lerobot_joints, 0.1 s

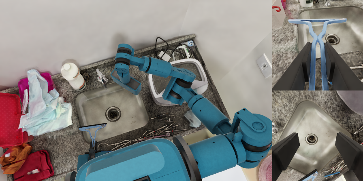R joints 152 -101 33 72 -134 116 117, 409 -103 157, 3 -7 -100, -79 -61 1, 59. L joints -21 -108 138 -120 97 22 -51, 203 153 64, 82 -15 -55, -18 -98 0, 17. Camera 58 -28 1241, 29 -9 -95, -31 -95 0
{"right_j1.pos": 152.3, "right_j2.pos": -100.7, "right_j3.pos": 32.9, "right_j4.pos": 72.4, "right_j5.pos": -134.3, "right_j6.pos": 115.5, "right_j7.pos": 117.2, "right_grip.pos": 82, "left_j1.pos": -20.6, "left_j2.pos": -108.2, "left_j3.pos": 137.5, "left_j4.pos": -119.7, "left_j5.pos": 96.6, "left_j6.pos": 22.5, "left_j7.pos": -51.0, "left_grip.pos": 24}

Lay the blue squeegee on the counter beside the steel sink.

{"right_j1.pos": 152.3, "right_j2.pos": -100.7, "right_j3.pos": 32.9, "right_j4.pos": 72.4, "right_j5.pos": -134.3, "right_j6.pos": 115.5, "right_j7.pos": 117.2, "right_grip.pos": 80, "left_j1.pos": -21.2, "left_j2.pos": -103.7, "left_j3.pos": 137.9, "left_j4.pos": -118.9, "left_j5.pos": 104.4, "left_j6.pos": 28.7, "left_j7.pos": -64.4, "left_grip.pos": 0}
